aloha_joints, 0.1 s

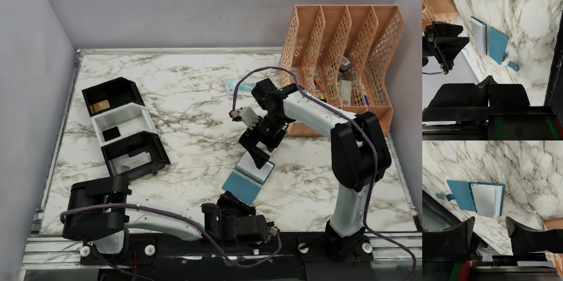R joints 28 109 79 -59 -17 -29, 272 -123 60, -11 29 -95, 80 -53 -26, 80. L joints -90 93 51 -20 -42 37, 135 -11 85, 67 -33 -66, -59 29 -75, 0. Camera -170 43 955, 49 0 -87, -1 -100 0
[-1.569, 1.629, 0.884, -0.356, -0.736, 0.643, 0.00, 0.486, 1.896, 1.380, -1.023, -0.304, -0.500, 0.92]

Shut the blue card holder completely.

[-1.622, 1.728, 0.885, -0.126, -0.814, 0.753, 0.00, 0.497, 1.895, 1.380, -1.023, -0.321, -0.491, 0.92]
